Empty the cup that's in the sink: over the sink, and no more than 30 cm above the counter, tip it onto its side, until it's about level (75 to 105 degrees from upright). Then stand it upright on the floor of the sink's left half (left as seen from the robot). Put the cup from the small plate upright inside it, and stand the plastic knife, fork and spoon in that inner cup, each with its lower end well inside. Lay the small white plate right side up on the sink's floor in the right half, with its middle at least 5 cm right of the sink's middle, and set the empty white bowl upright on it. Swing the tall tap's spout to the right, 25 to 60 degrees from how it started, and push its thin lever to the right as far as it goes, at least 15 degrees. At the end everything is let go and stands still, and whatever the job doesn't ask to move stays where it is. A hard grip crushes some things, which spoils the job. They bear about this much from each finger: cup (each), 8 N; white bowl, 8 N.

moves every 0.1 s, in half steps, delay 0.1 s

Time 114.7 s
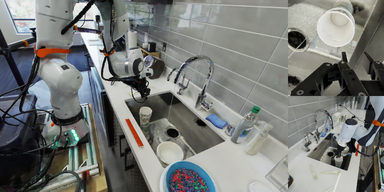C534 R507642456523597503435513575032e446490406

R449464539507494501500
R445462538507494501500
R442462541507494501500
R430458549508494503500
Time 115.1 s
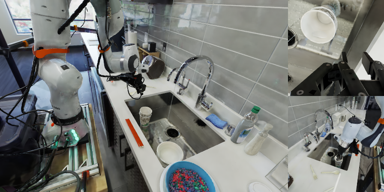C534 R499638463521597509433508573032e441488403

R443466539506494503500
R439466541507494501500
R440468539507494501500
R439468541507494501500
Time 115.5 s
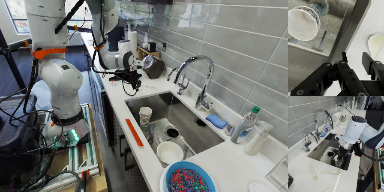C534 R491634470520597513431504572032e437486401

R443470539507494501500
R455490531504496501500
R469506522
R479518515
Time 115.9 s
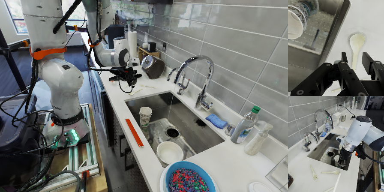C534 R483631475518597517429502570032e434485401

R483522514503500500500
R487526515
R490526513
R493526513
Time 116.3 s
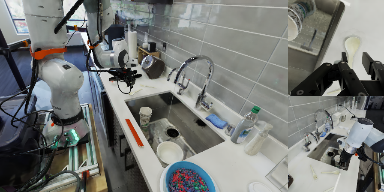C534 R481633476518597518428501569032e435486402

R494524514
R496522516
R499516516
R503512517
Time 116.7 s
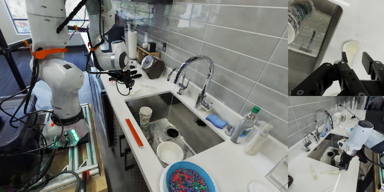C534 R479636476518597518428500569032e436487404

R506508517
R507504516
R507504516
R507504516
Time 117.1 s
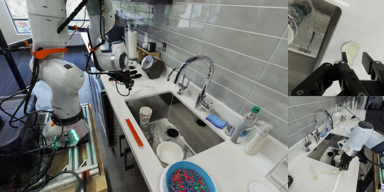C534 R479637476518597518428500569032e437487405

R506504514
R504504510
R503504506
hold
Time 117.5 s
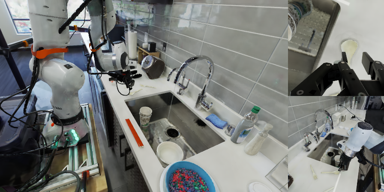C534 R480637478518597518428501570032e437488406

hold
hold
hold
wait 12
R500514500501498501526
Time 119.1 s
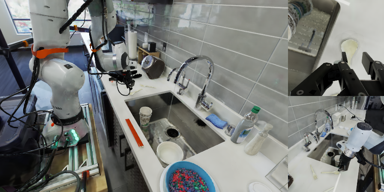C534 R480637479518597518428501570032e438488407

R503532503501496501526
R506548506500496500523
R507558507500498500514
R507560510499498501505
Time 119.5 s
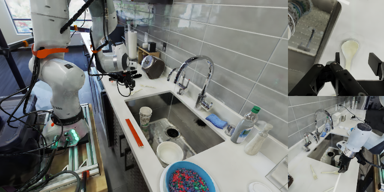C534 R480638478518596519427500569053e438488408

R508548514
R511542517
R513536516
R513534516
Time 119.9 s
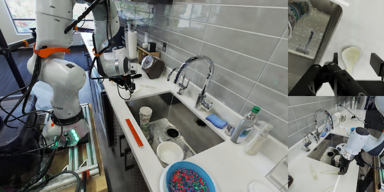C534 R480645478517597519427500568059e440492414

R511534514
R510536513
R510536513500498500500
R508532511
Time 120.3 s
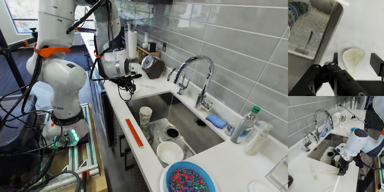C534 R481647479517597519427500568059e441493417

R508526511
R507520510
R507516510
R507514510
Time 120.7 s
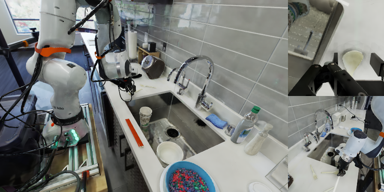C534 R481649479517597519426500567059e442495419

R507514507
R506514506
R504512504
R503508503
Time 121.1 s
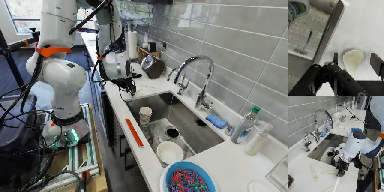C534 R482650480517597519426500567059e442496420

hold
hold
R499496499
R499496499
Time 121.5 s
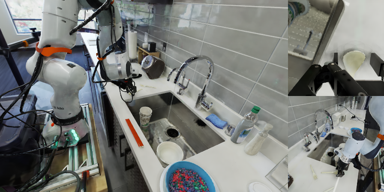C534 R482651481517597519426500567059e443497421

R499496499
R499496499
R499496499
R499496499
R499496499
R499496499
R499496499
R499496499
R499496499
R497496497
R497498497
R497500497
R497500494
R497500494
R499500496
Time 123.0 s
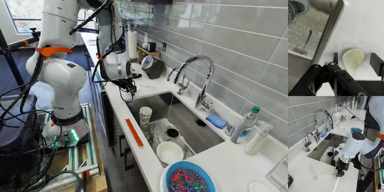C534 R482651481517597519426500567059e443496421

R499500499500500500460
R500500500500500500460
R500500500500500500460
R500500500500500500460
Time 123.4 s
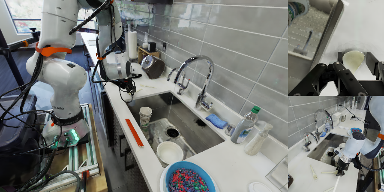C534 R482651480517597519426500567041e443496421

R500500500500500500464
R500500500500500500465
R500500500500500500465
hold
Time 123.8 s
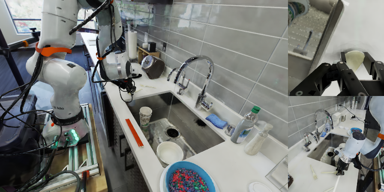C534 R482651480517597519426500567036e443496421

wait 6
R500498500
R503472503497500503490
R506446506493500507490
R515426513484500513490
R531414517480498517490
R528432514484496513490
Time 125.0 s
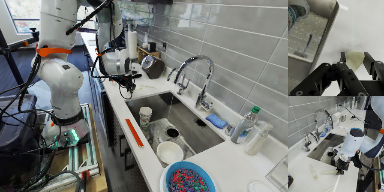C534 R481645481513598514427500569036e445493413

R515460513490496510490
R501490510496496507490
R494504508499496507490
R497508511500498506490
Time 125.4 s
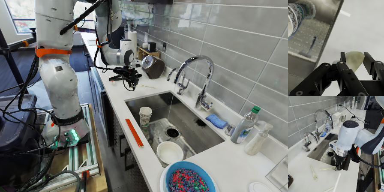C534 R484638482511599509427502568036e444490407

R500506511
R501506510
R504506510
R503506508
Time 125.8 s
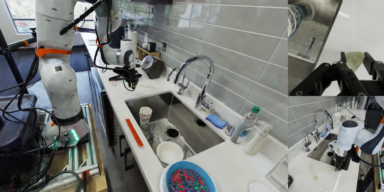C534 R484638482509599509426501568036e444490407

R501504507
R501502504
hold
hold
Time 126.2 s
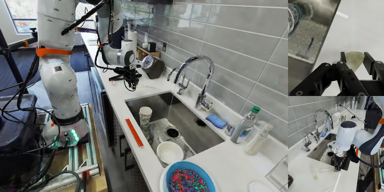C534 R484639483508599509426500568036e445491408

hold
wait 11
R509478480493492501490
R519458465486486503490
R534436446476478504490
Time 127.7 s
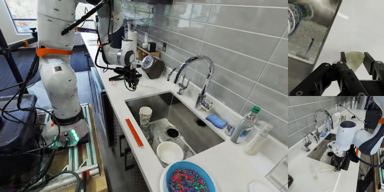C534 R484638482507600507425501566036e445490407

R544422437469472503490
R547430437466466503490
R543444441465464504490
R536468448463464505490
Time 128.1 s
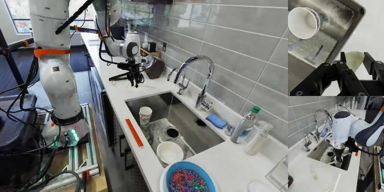C534 R490628472505599491417509555036e440487402

R537486452463462505490
R543496455462462504490
R547504456462460504490
R551508461462462504490
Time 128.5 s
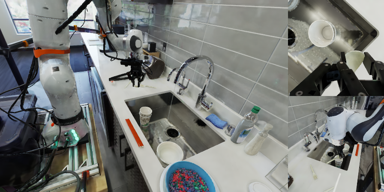C534 R493623463505596473408515537036e440487402

R553512462460462505490
R554512463460460505490
R552512465460460505490
R554512466460460503490
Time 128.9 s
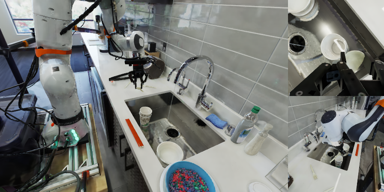C534 R498622454507589456403516517036e444489404

R554512466460460503490
R554512466460460503490
R555510465460460503490
R555510465460460503490
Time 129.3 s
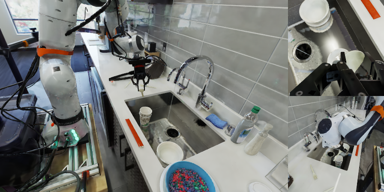C534 R503622447514579441401514495036e448492408

R555510465460460503490
R555510465459460504490
R555512465459460504490
R552528471463462503490
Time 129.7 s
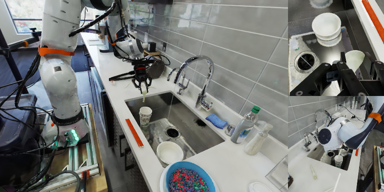C534 R508620440524566429403508475036e450495411

R548544478466464503490
R537572492479474501490
R525596506486482500490
R521588513493488499490
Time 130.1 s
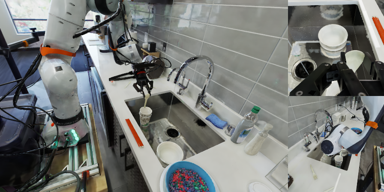C534 R512624435532556423408500462036e454498415

R520596523499492496490
R518598527503494494490
R518588527504496493490
R518586527504496493490
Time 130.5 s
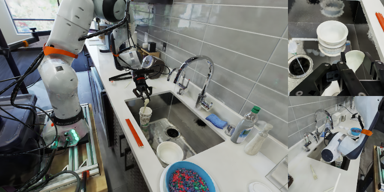C534 R512634435532554422409496460036e459505420

R518582524506496492490
R518576524506494492490
R517570523506494492490
R517562523506494492490
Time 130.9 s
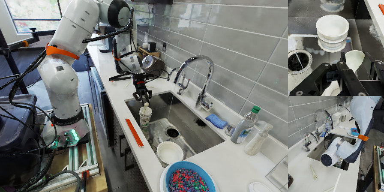C534 R512642436532554422409496460036e462510424

R517556520506496492490
R518546518506496492490
R517546517506496492490
R517546517506494492490
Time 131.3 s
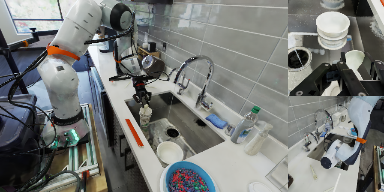C534 R512646437532554422408496460036e463513425

R517548517506494492490
R514550517506494492490
R515546516506494492490
R515540516506494492490
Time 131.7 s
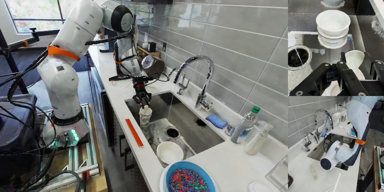C534 R512648437532553422409496460036e464514426

R517534514507494493490
R517532514507496493490
R515530513507496493490
R513526510503496494490
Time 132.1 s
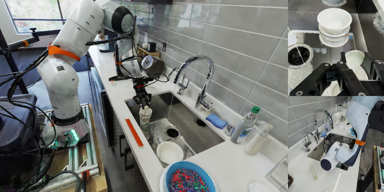C534 R512650438533554423409498459036e464515427

R507520507
R501512504
R500504503
hold
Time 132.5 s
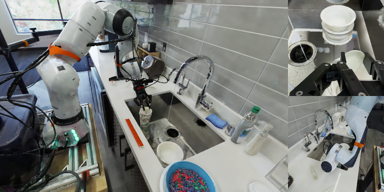C534 R513653439536554424409500457036e465518429

R501494499
R501494499
R500494497
R499496499
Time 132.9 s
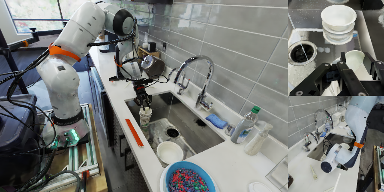C534 R514653439536554424409501458036e465518429

R497496497
R497496497
R497496497
R497496497
R497496497
R497496497
R497496497
R497496497
R497496497
R497496497
R497496497
R497498497
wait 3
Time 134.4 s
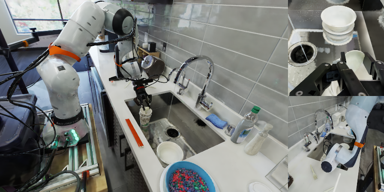C534 R514653439536554424410501457036e465517429

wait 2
R500500500501500501520
R500500500501500501520
R500500500501500501520
R499502501501500501513
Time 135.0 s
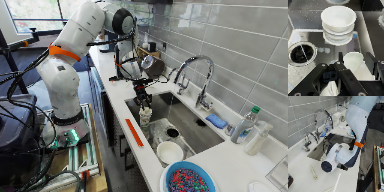C534 R514652439536554424410500457048e465517429

hold
R499502501
hold
hold
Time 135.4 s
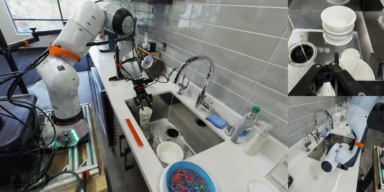C534 R514652439536554424410500457056e465517428

hold
hold
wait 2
R493476516
R486452528
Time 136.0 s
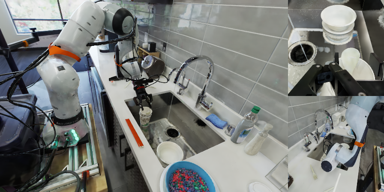C534 R514652439536555424410500457056e465516428

R477426548504506496500
R473406561506512492500
R476418564511522486500
R481440564517530480500
